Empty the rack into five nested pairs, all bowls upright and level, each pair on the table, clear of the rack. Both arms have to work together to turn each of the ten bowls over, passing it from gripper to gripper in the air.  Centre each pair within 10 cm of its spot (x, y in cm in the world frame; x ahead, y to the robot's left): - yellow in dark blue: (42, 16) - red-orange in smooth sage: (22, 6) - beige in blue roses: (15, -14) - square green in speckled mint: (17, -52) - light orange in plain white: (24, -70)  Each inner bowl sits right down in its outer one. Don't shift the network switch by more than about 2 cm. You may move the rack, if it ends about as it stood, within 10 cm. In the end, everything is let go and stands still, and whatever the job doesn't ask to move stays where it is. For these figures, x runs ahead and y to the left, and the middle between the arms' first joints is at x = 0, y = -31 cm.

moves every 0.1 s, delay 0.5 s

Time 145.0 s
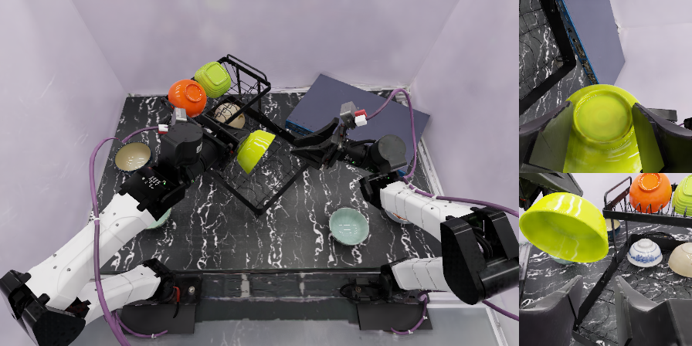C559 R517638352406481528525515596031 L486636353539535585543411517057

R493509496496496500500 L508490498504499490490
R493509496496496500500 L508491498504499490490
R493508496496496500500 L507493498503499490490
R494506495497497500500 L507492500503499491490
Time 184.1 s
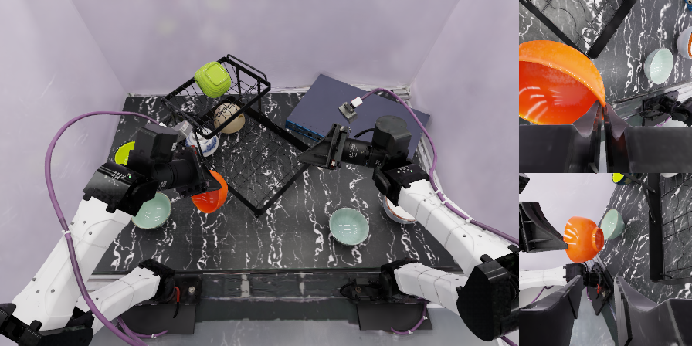C559 R522642346410517539535583544031 L471649330546572551584446501003

R535499491518508479500 L449527495485510526497
R526500494512505484500 L461519493489508520497
R526499494512505484500 L461517493488508520497
R526499494512506484500 L460517494488508520497
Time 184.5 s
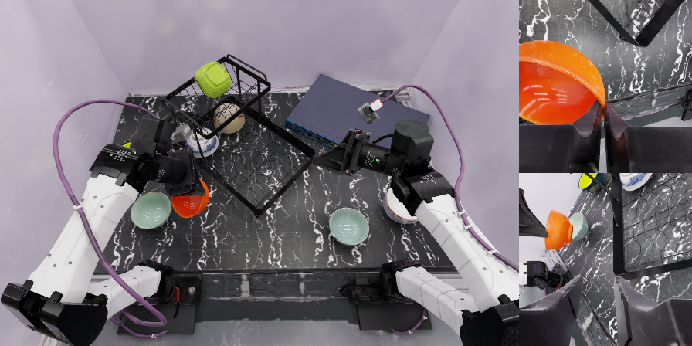C559 R532642344418523552553565555031 L459658330532587538594465500003

R522498494510505486500 L464514494489506518497
R522495493511505487500 L464516494488506518497
R519496494509504488500 L468513492489506516497
R520496495509504488500 L468513492488505516497
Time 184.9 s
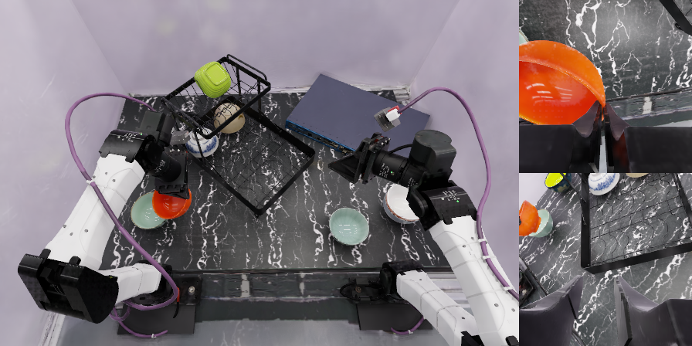C559 R541641342426526562566544561031 L448665331517595525599484496003

R517497495507504490500 L470512491488504514497
R515496496506503491500 L474511490489504513497
R512495496506503492500 L477509488490504511497
R511495496505503493500 L479508488490503510497
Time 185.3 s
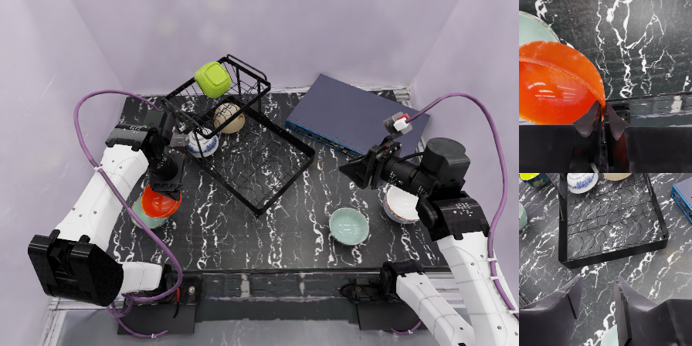C559 R548640340433527569574527562031 L441670333505598517600497492003

R510494496505502493500 L480509487490502510497
R510495496504502494500 L481510487490502510497
R510495497504503494500 L482510487490502509497
R510495496504502495500 L482509487490502509497
